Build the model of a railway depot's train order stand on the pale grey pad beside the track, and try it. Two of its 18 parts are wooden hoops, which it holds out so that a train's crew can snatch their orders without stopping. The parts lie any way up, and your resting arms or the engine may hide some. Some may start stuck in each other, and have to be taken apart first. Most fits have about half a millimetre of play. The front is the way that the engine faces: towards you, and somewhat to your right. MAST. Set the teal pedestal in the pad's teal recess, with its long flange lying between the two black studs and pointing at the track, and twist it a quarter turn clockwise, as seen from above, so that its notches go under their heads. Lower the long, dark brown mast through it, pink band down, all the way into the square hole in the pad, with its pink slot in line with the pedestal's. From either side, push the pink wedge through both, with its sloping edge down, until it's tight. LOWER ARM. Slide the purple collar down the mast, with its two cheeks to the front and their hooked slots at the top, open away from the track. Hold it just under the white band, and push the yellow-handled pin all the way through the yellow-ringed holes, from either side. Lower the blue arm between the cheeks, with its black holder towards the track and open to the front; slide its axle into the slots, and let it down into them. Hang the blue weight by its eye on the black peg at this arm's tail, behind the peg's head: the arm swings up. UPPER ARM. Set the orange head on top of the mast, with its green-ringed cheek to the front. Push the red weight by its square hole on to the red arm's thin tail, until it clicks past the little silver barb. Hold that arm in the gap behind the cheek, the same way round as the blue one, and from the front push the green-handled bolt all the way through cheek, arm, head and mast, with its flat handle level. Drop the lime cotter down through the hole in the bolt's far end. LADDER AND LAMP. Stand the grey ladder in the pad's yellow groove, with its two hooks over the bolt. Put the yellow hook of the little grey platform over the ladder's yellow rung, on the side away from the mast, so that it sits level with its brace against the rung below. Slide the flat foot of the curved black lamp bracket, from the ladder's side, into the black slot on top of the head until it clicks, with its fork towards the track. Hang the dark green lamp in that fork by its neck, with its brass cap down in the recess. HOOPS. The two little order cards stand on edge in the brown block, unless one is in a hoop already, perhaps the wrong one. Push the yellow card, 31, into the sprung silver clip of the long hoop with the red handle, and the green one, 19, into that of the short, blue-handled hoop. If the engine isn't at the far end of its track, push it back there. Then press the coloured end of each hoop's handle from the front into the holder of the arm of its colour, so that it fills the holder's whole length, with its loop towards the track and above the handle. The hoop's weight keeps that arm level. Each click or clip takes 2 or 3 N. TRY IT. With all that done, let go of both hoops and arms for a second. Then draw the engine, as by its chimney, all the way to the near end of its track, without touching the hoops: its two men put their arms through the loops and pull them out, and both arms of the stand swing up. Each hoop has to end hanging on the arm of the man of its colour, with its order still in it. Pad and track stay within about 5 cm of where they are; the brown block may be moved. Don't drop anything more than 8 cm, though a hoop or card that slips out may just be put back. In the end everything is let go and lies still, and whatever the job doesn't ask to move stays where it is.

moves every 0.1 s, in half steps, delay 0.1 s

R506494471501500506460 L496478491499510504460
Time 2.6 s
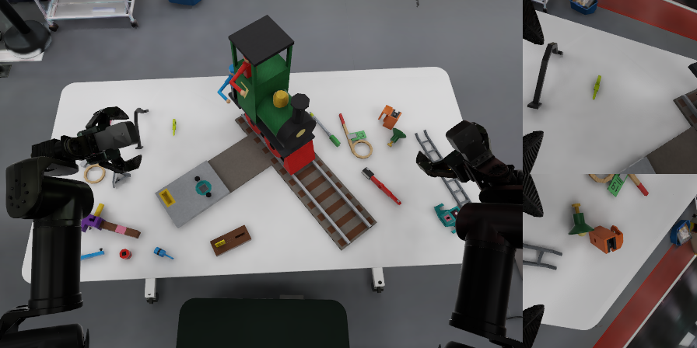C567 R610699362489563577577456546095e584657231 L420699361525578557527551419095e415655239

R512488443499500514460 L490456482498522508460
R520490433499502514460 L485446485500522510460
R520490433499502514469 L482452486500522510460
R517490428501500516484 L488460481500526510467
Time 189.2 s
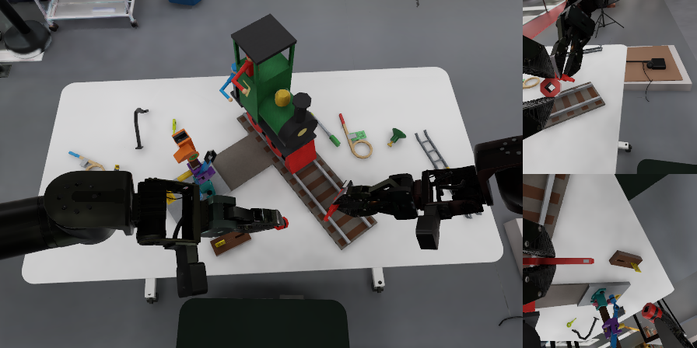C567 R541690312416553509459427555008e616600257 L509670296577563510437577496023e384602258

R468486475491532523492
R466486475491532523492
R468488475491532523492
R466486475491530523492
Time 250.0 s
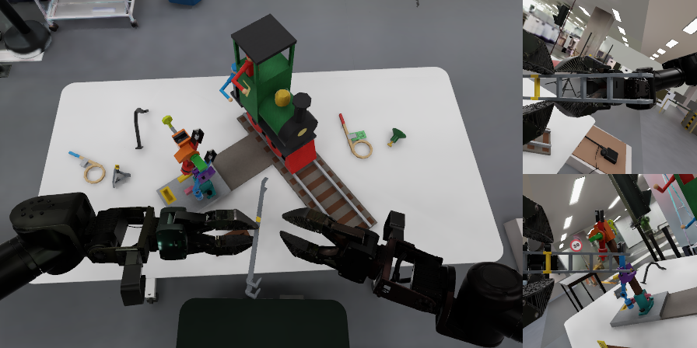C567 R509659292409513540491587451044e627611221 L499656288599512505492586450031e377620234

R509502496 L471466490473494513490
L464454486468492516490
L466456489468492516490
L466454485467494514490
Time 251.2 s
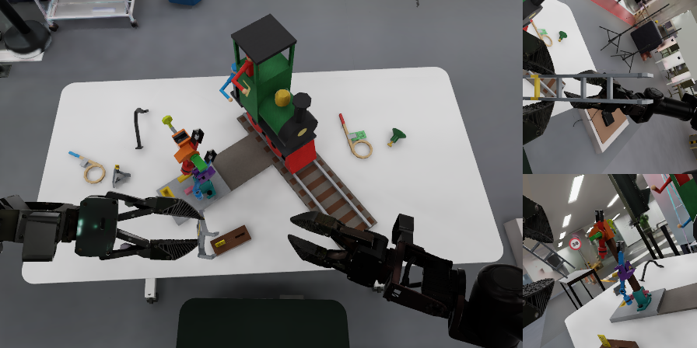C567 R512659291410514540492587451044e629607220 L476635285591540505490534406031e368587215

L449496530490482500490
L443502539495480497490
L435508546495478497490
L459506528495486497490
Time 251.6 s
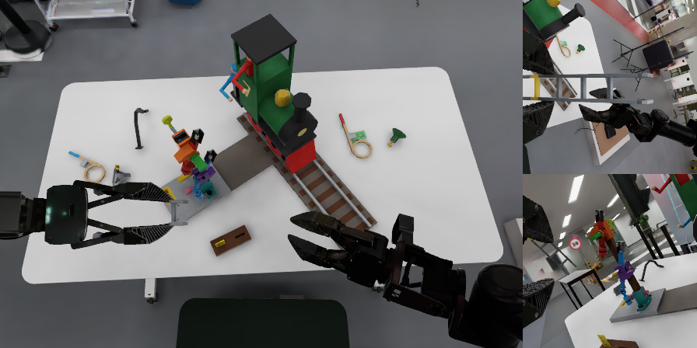C567 R512659291410514540492587451044e629607220 L465634291590540514503528404031e368583210

L463508529499486496490
L453512539502482492490
L441520549502478492490
L461514531499486494490
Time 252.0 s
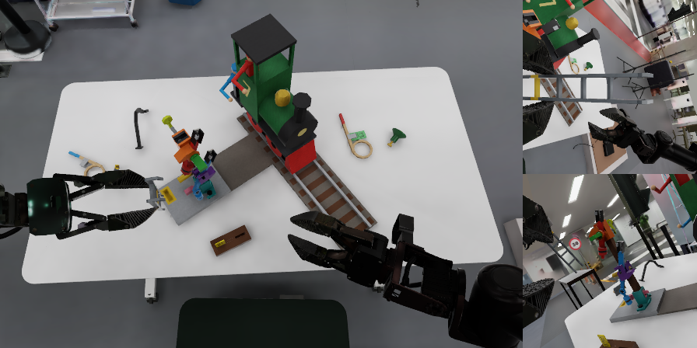C567 R512659291410514540492587451044e629607220 L456636299590537525515527405031e368582209

L463514529499486494490
L455514540502482492490
L443520548502478492490
L465512530501488494490
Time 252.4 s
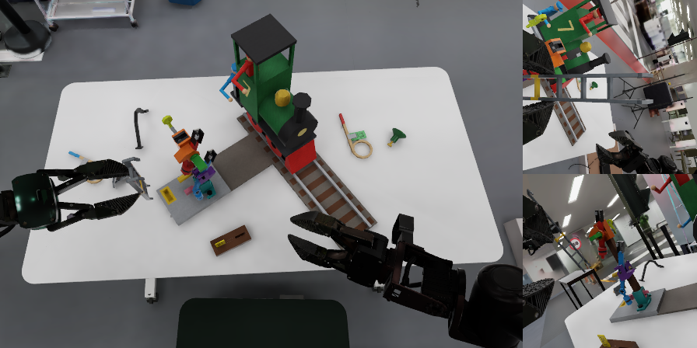C567 R512659291410514540492587451044e629607220 L448639306588532536528527408031e368583210

L465516530499488494490
L457518540502482492490
L445526550500478492490
L467516530499486494490
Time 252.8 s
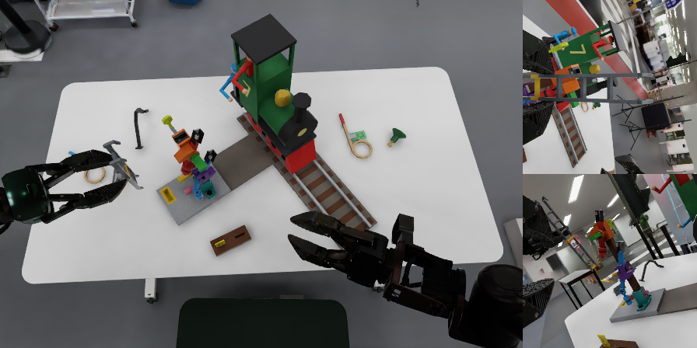C567 R512659291410514540492587451044e629607220 L439642314585528545539526412031e368586212

L473522531497486495490
L471534541495482497490
L463546552491478496490
L479526530495486497490
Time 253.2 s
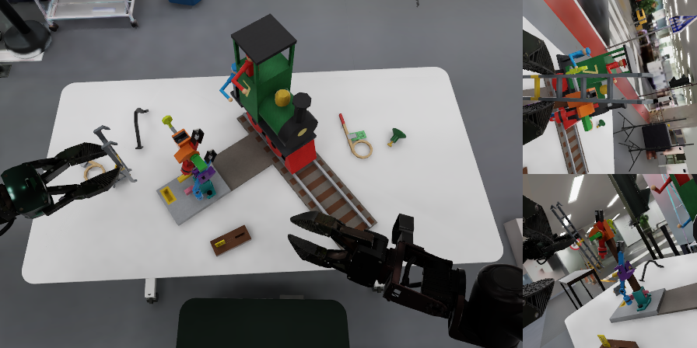C567 R512659291410514540492587451044e629607220 L433648322579527554550522416031e368589214

L502536521487490501490
L518554524479490504490
L523552525481492502490
L533546519481496504490
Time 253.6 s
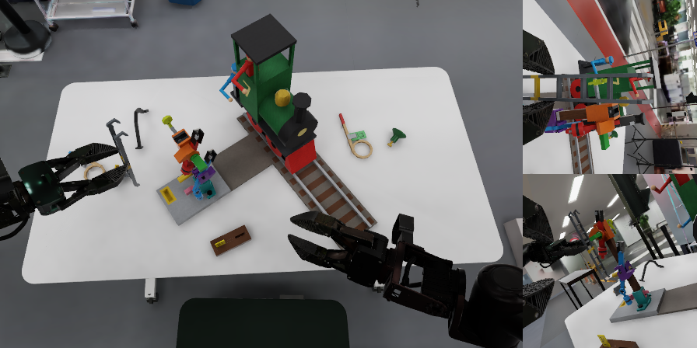C567 R512659291410514540492587451044e629607220 L433658327574535557557514419031e368593217

L540550512476498507490
L547540512478498506490
L540534514485498503490
L534528513491500502490
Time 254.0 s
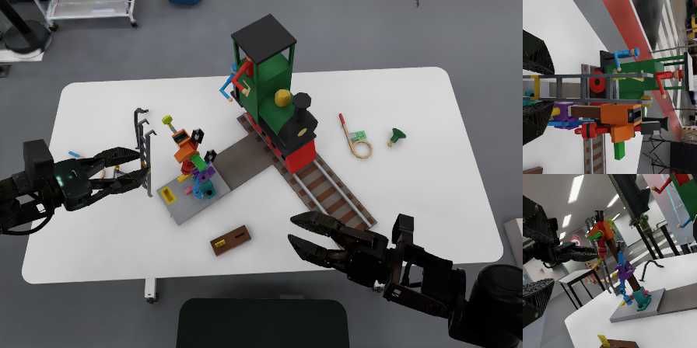C567 R512659291410514540492587451044e629607220 L440669329571547553558504419031e369598222

L526524512493500503490
L518520512494498501490
L513512509
L511510508
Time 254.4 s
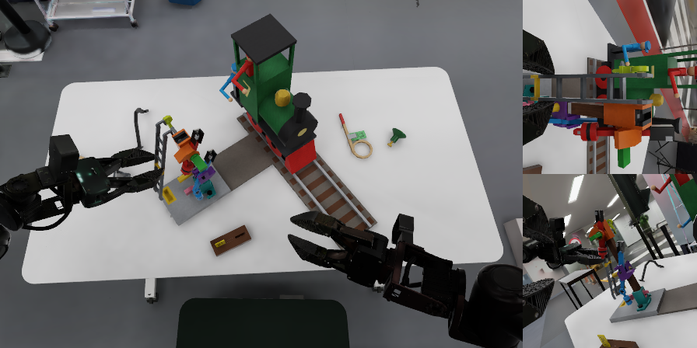C567 R512659291410514540492587451044e629607220 L445674330570551550558500419031e370602226

L508510510
L509512508
L507512507
L507512507
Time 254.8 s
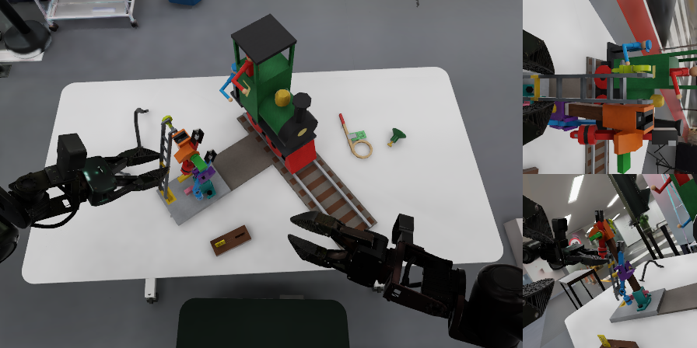C567 R512659291410514540492587451044e629607220 L447676332570551550559500419031e370604228

L507512507
L505508505
L502504502
hold
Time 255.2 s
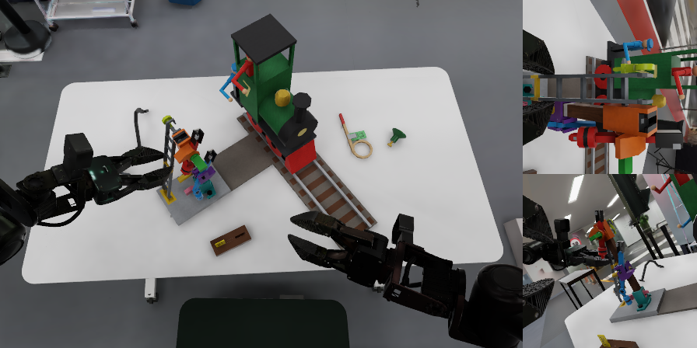C567 R512659291410514540492587451044e629607220 L448677333570551550558500419031e371606229

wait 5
L498508500
L498514500
L500516498
L502512498
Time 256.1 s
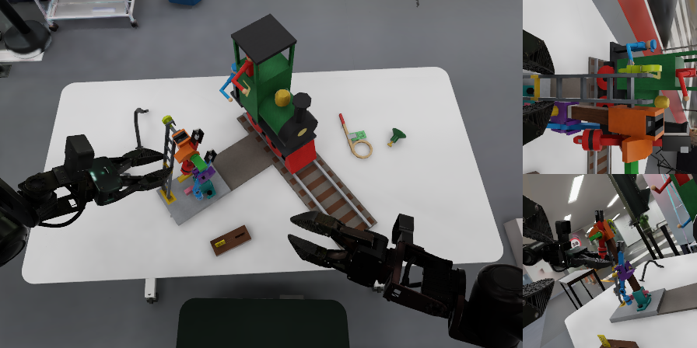C567 R512659291410514540492587451044e629607220 L448679333570551550559500419031e371606229

L500512500
L500512500
L502514500
L500516500
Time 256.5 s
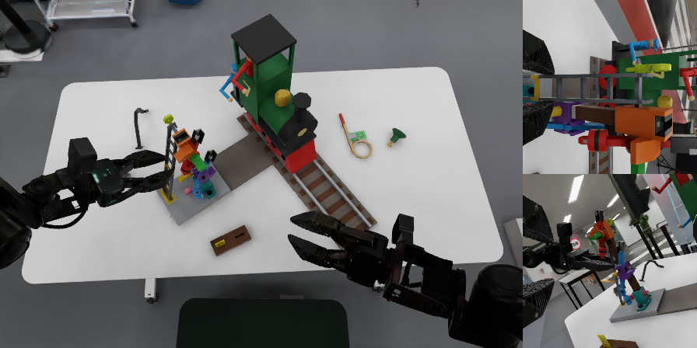C567 R512659291410514540492587451044e629607220 L448681333570550551559500419031e372608230

L496514497
L498504498
L498504498
L498504498
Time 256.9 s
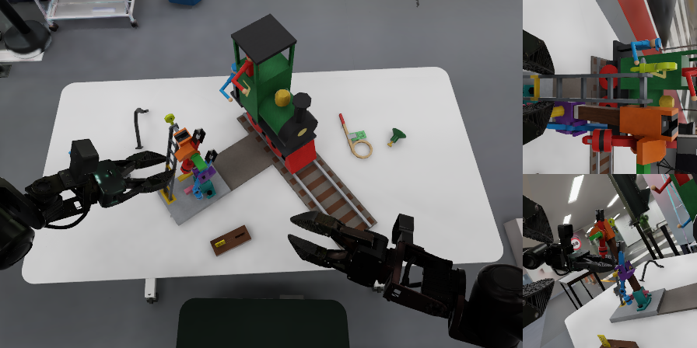C567 R512659291410514540492587451044e629607220 L448682333570550551559500419031e372609230

L498504498
L498504498
L498504498
L498504498
L498504498
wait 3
L498502500500500502514
L498502500500500502514
L498502500500500500512
L503490505502500498506
L504492503
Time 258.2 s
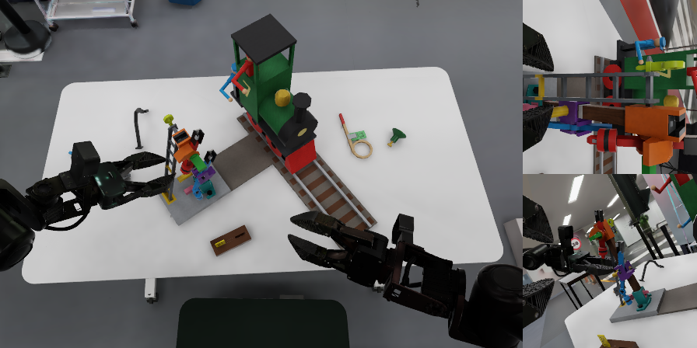C567 R512659291410514540492587451044e629607220 L447684333569551550559500419042e372609230

L502494502
L501494504
L502496502
hold
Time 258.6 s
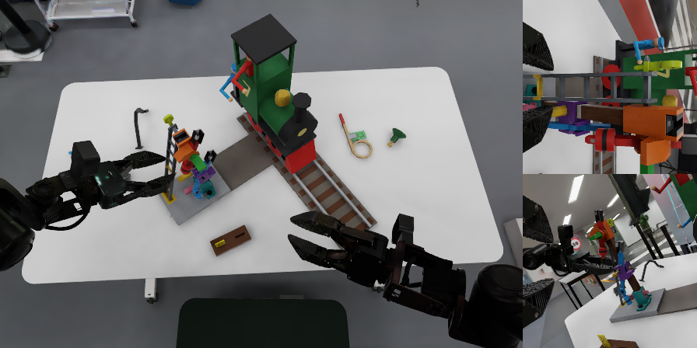C567 R512659291410514540492587451044e629607220 L448683333569551550559500419044e372608230

hold
L482488488
L466474475
L449496490505488503500
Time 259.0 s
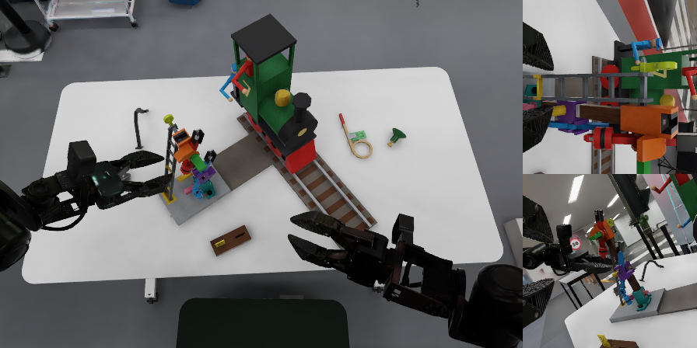C567 R512659291410514540492587451044e629607220 L446681332570551551559500419044e371607229

L449522512513478507500
L455550519514472509500
L460560526514468509500
L483542513507482506500
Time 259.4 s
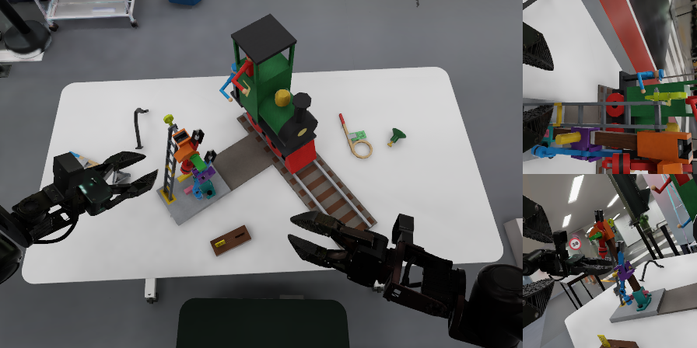C567 R512659291410514540492587451044e629607220 L435685336557548567572511431044e370606226

L482538507509482506500
L464538517515472507500
L461556500513470507500
L458552495515468507500
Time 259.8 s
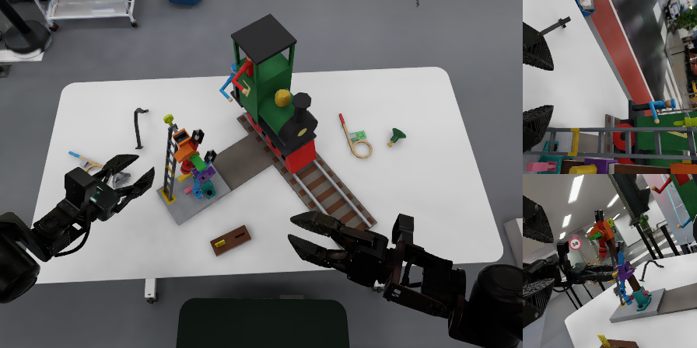C567 R512659291410514540492587451044e629607220 L429692339541543580582520447044e372611226

L454548484515466505500
L454546474513466505500
L450544463511468504500
L451538459509468504500
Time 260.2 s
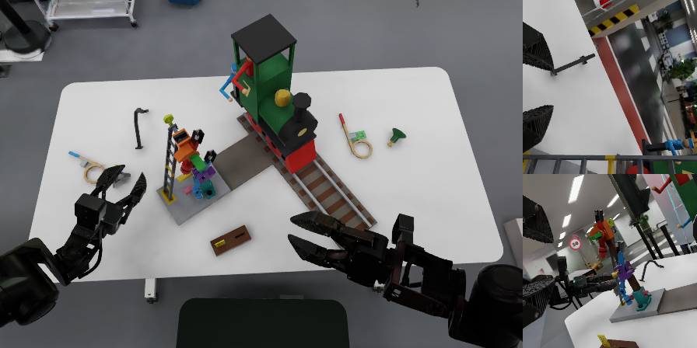C567 R512659291410514540492587451044e629607220 L418699337517534592592529472044e374618226

L470528469505480503500
L480520469504486501500
L472514470506482501500
L472520466504484503500
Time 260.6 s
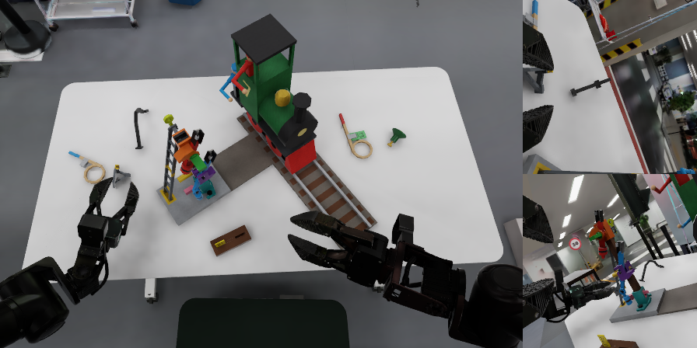C567 R512659291410514540492587451044e629607220 L410703332501529596594532490044e376622224

L481516472504488503500
L488510481502492500500
L493512494502494500500
L491512504502494500500
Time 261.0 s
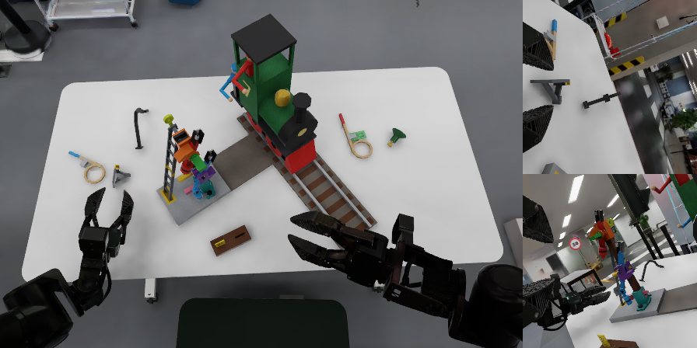C567 R512659291410514540492587451044e629607220 L406706327492527596594533498044e377624223

L492510509
L492508509502496500500
L490508508502494500500
L492508509
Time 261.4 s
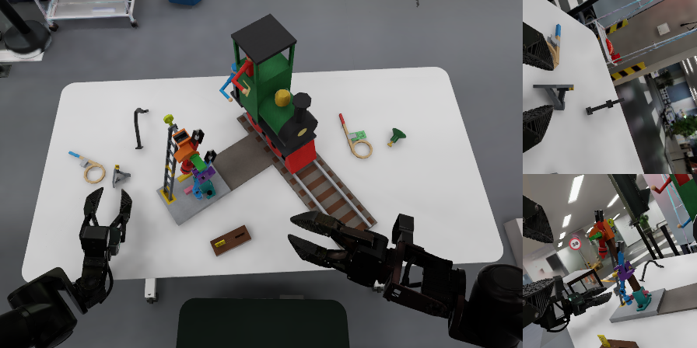C567 R512659291410514540492587451044e629607220 L403708329489526596594534502044e378627224

L493506507500496500500
L497502504
hold
hold
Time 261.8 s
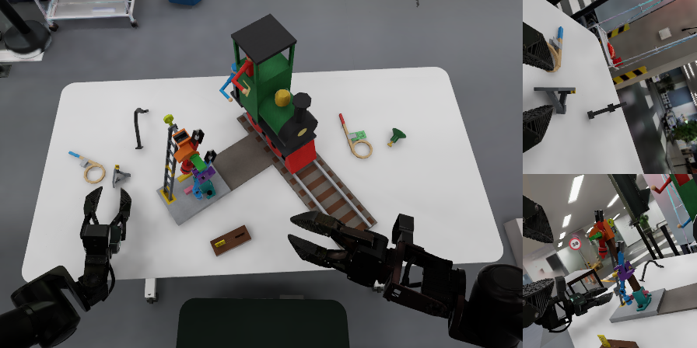C567 R512659291410514540492587451044e629607220 L402709330487525596594534504044e379628224

hold
hold
L500504512500500500476
L499506522500500500476
L499504524500500500481
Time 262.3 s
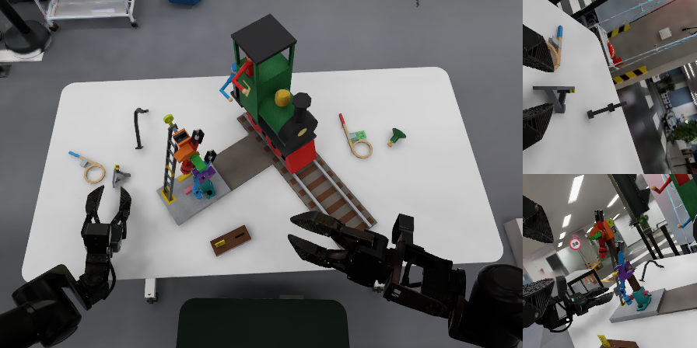C567 R512659291410514540492587451044e629607220 L402709331487525596594534504034e379629225

L498502518500498500492
L500502512
L500502512
L497504514
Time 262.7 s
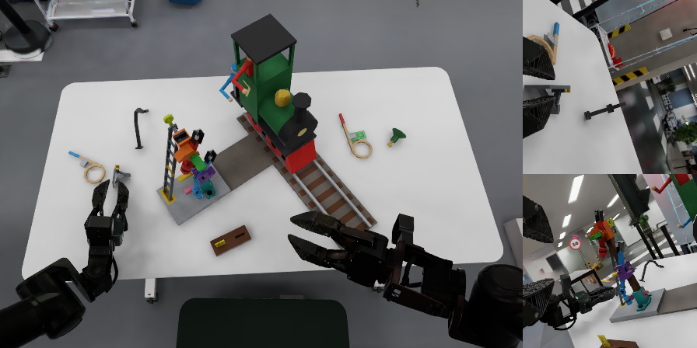C567 R512659291410514540492587451044e629607220 L402710334486525596594533505021e380630226

L497504514
L498504512
L498502508
hold
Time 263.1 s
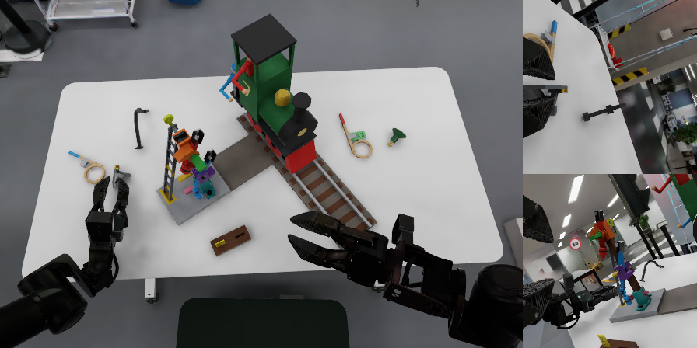C567 R512659291410514540492587451044e629607220 L402710337486525596594533505020e381631227

hold
hold
hold
L500502500500502500480
L500502500500500500480
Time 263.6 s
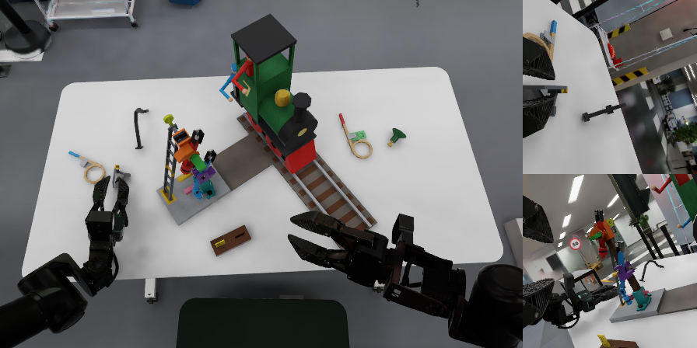C567 R512659291410514540492587451044e629607220 L402710337486525596594534505017e381631227

L498500500500500500487
hold
hold
hold
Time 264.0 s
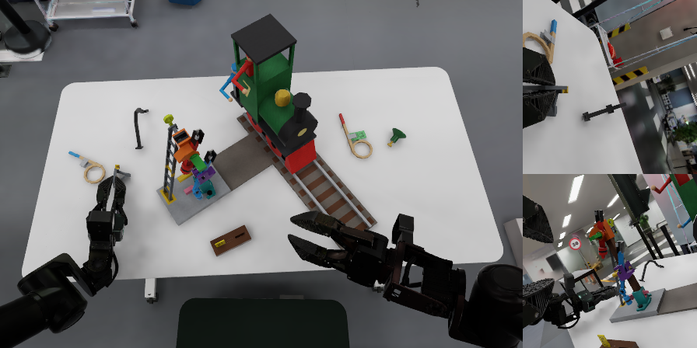C567 R512659291410514540492587451044e628607220 L402711337486526596594534504004e381631227

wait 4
R471504500500494498500 L500478500
R441508500499488496500 L502456500
R428502504500486498500 L500448502
R427502505500486498500 L506442499504506509497
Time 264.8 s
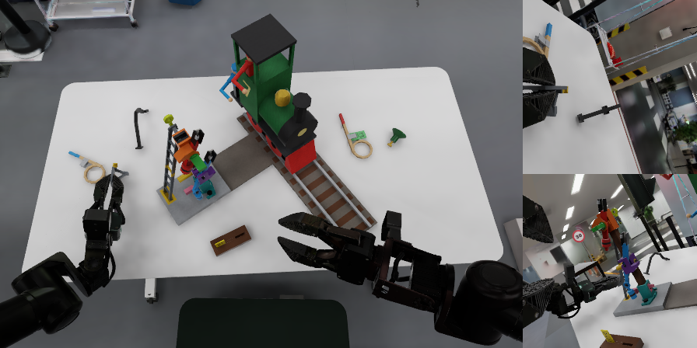C567 R505661291408517535497586449044e626614222 L402706337487526596594533504004e379627226

R425506507500486498500 L511438494507512516497
R425504505500486498500 L516438493507514516497
R425504505500486498500 L516440491507514518497
R425504505500486498500 L518438491508514520497
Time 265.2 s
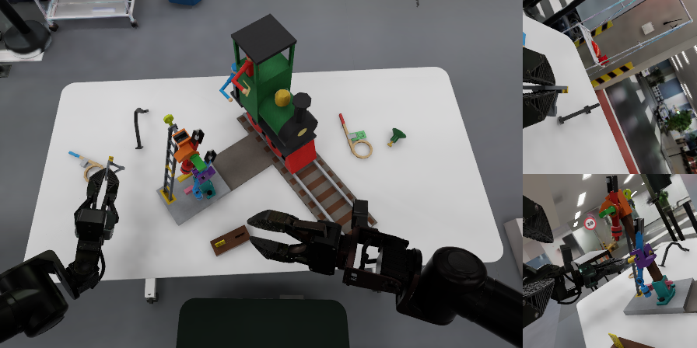C567 R491663291405521525505586449044e619628226 L404694336492521597591542498004e375619225

R427504505500486498500e445564531 L518440491508514520497
R426506503500484498500e440560533 L518440491506516520497
R423504505500484498500 L518438491508516520496
R425504505500486498500 L516440493509514518496
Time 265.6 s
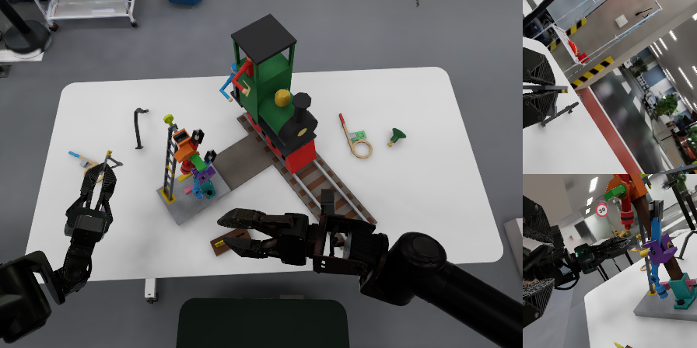C567 R477666291404524515513585449044e608639233 L408682334500515599583555491005e371611222

R424504503500486498500 L518444493509514518496
R424506501498484498500 L518444493508516520496
R426504501500484498500 L518446493508516520496
R426506503500486498500e426526540 L516452491508514520496
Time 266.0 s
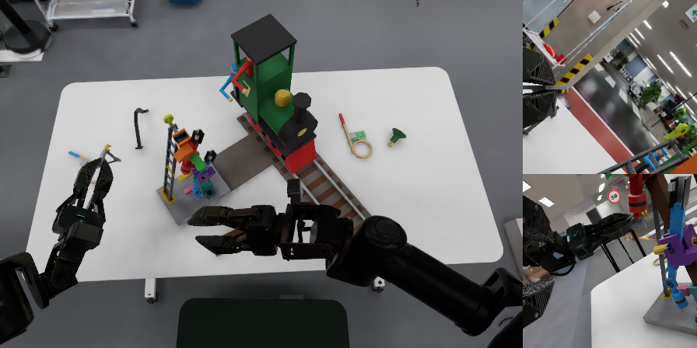C567 R463668292404526505520584450044e596646242 L412671332509511599574566486005e369603219

R422508500499484496500e423524539 L518458491508514520496
R424506501499486496500 L518464491508516520496
R424502503500486498500 L518470493508516520496
R424506501500484498500 L516476493508514520496
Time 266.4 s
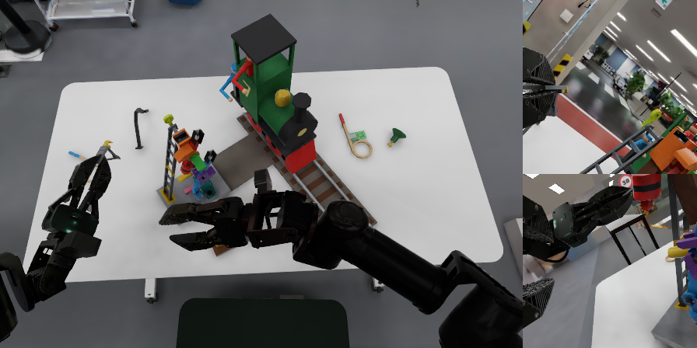C567 R449670292404529495528583452044e582649250 L416663330519507598562576482005e368598217

R426508501499484496500 L518478491509514518496
R455502501498490498500 L520486490510518522496
R482496500 L525494489510522529496
L523508488512522531496
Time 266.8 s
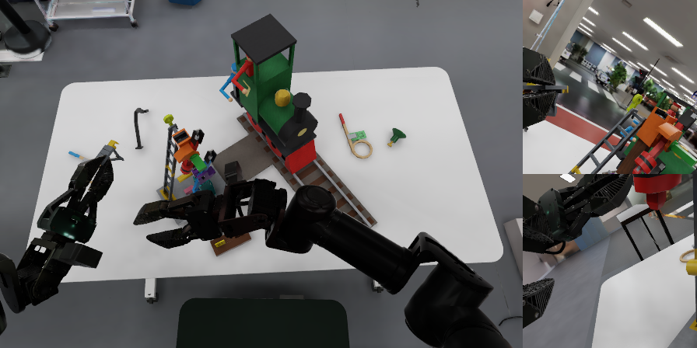C567 R438671292406531487533582454044e571649257 L421660328530505595548586480005e368595216

L523516488512520529496
R496498497 L525532487510520529496
R496500497 L528540485510522529496
R498500498 L525550487510522529496
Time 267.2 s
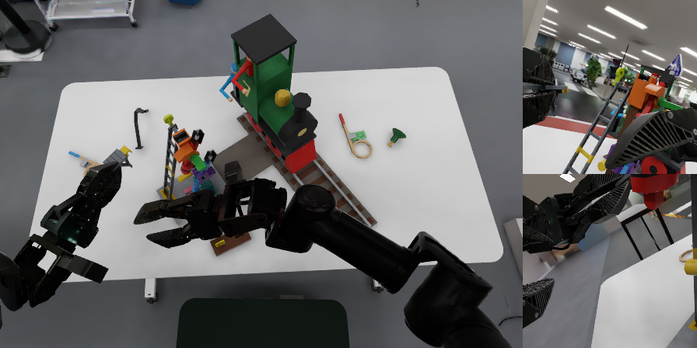C567 R438671292406531487533582454044e571649257 L426663325544505590526595482005e368597217

L525552487510522529496
L525554487510522529496
L525552487511522527496
L514534493507512516496
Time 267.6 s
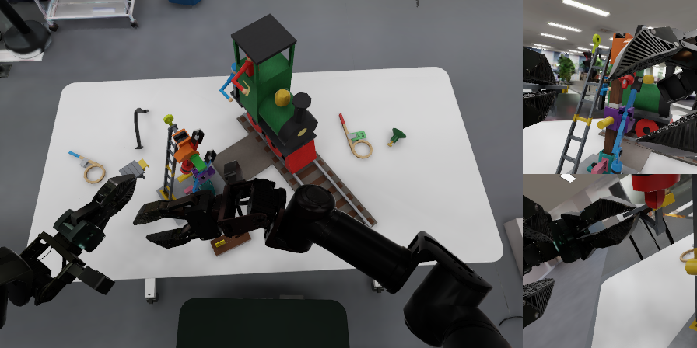C567 R438671292406531487533582454044e571649257 L431673322557508582503599488005e369602219

L518524500504508511496
L524522505504508511496
L527520506504508511496
L517514506504506509496
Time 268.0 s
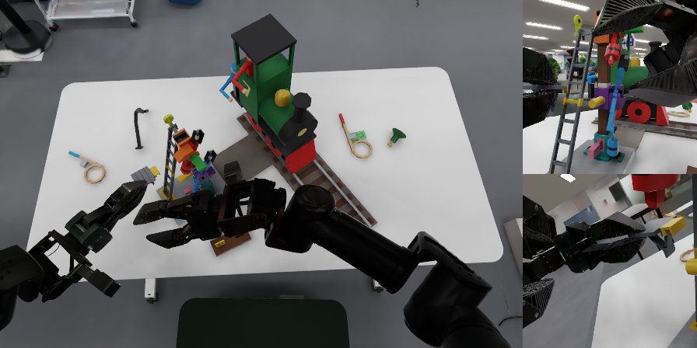C567 R438671292406531487533582454044e571649257 L436679322561512578493599491005e370606221

L514506509503504505496
L512504513
L514500513
L514500511
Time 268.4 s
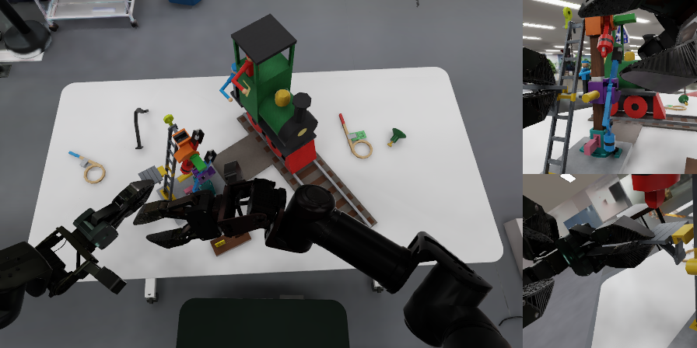C567 R438671292406531487533582454044e571649257 L439681323563513577490599492005e370608222

L512500511
L514500511
L509498508
L503498505
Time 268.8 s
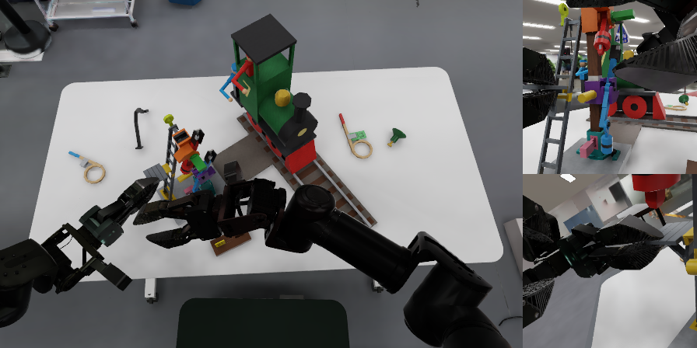C567 R438671292406531487533582454044e571649257 L441681325563513577490599492005e371610223

hold
hold
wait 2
L502502502502498500496
L502506502
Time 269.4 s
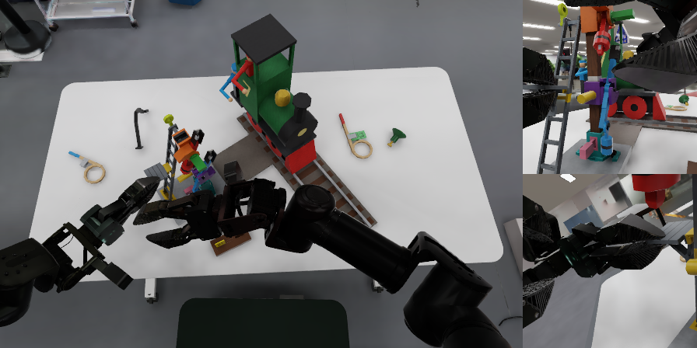C567 R438671292406531487533582454044e571649257 L441681325562512577490599492005e371610223

L504510499501498496496
L502514498501498494496
L498518498503500496496
L498518498503500496496
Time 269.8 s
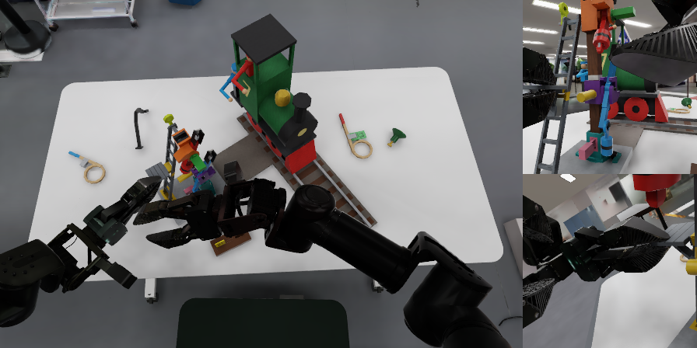C567 R438671292406531487533582454044e571649257 L441682326562509578492600494005e372612224

L501512496
L501508496
L500504498
hold
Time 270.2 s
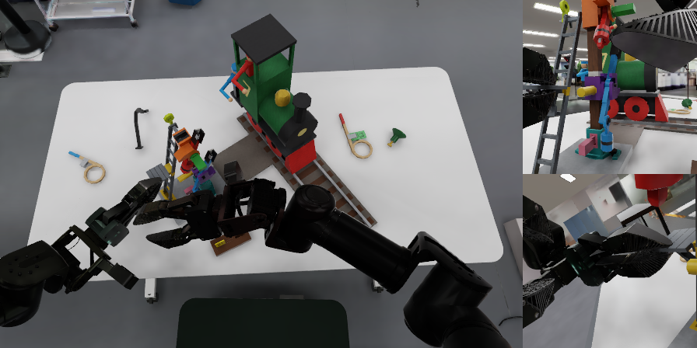C567 R438671292406531487533582454044e571649257 L441684326562508578493600495005e373615225

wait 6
L498504498504502493496
L498508498510504484496
L498510498506502489496
L500508500
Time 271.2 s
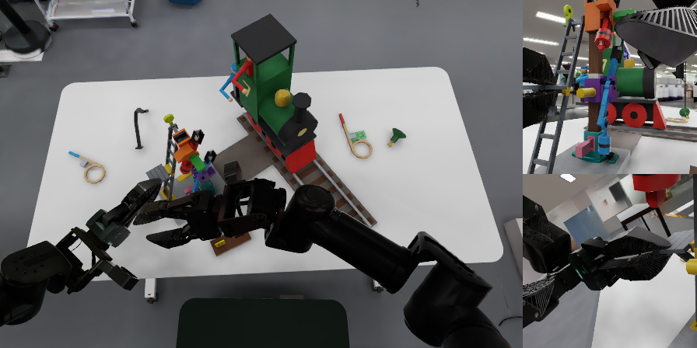C567 R438671292406531487533582454044e571649257 L441685325563501577500600499005e374618226

hold
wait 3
L500500500500500500519
L500500500500500500519
L500500500500500500516
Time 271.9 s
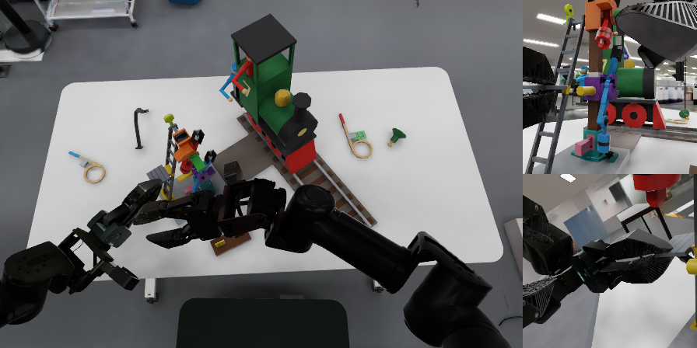C567 R438671292406531487533582454044e571649257 L441685325563500577501600499011e374619226

L500500500500500500507
hold
hold
hold
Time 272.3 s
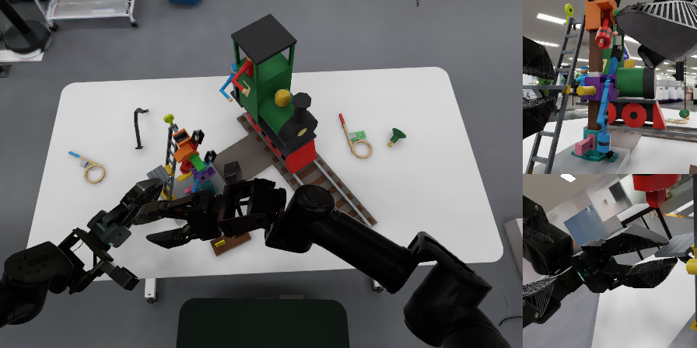C567 R438671292406531487533582454044e571649257 L441685325563500577501600499022e374618226

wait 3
L484500480
L469500461
L459500471497502516500
L461498492492506529500
L465488521493506535500
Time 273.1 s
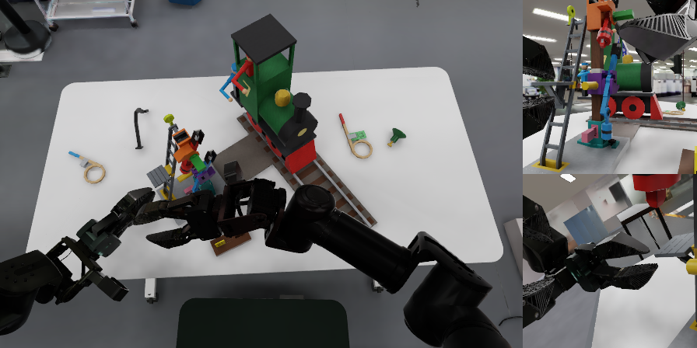C567 R438671292406531487533582454044e571649257 L436687320564507576494600497022e372614223

L474486538495508536500
L483484541495508536500
L481484543494506538500
L483482543495508536500
